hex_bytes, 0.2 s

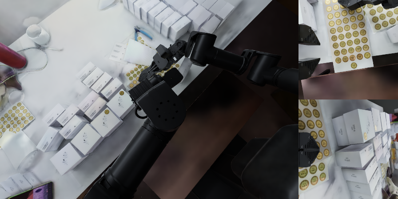R -40 740 264, -72 53 -45, -50 6 86, 0. L 14 627 104, 0 100 -1, 59 -1 -81, 27. Camera 763, 0 98 21, 100 0 0

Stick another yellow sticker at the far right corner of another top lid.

800800800800800800FFFA5695E8347F380F885C08
